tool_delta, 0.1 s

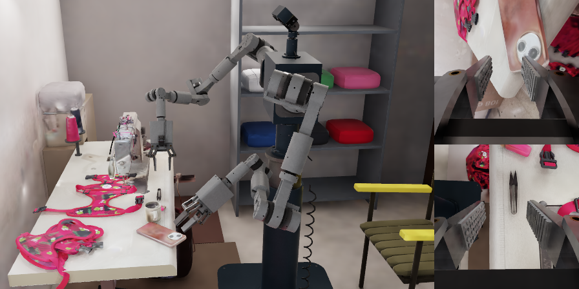R -228 748 1763, 5 87 -49, -100 0 -10, 50. L -118 783 1358, -74 61 -29, 50 78 39, 36. Base. Camera 846, 0 34 94, 100 0 0

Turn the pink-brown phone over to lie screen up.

R500500500500500500501 L502509490502504503502 B500500500
